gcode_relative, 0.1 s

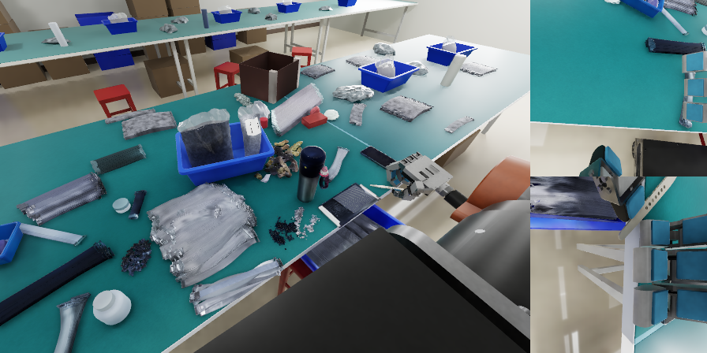R 384 -796 -3, 24 -12 -96, -79 56 -26, 0, tips -98 -73 130, -84 -88 117, -50 -87 90, -26 -103 86. L 289 569 191, 30 18 -94, 68 -73 7, 102, tips -103 47 144, -132 167 143, -104 185 141, -73 196 139. Base. Head -32 44. Camera 119 -31 655, 61 -38 -69, -53 -85 1

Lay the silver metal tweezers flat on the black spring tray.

T1 G91 G1 X-0.8 Y-0.3 Z0.9 A0.0 B0.2 C0.0 S0.0
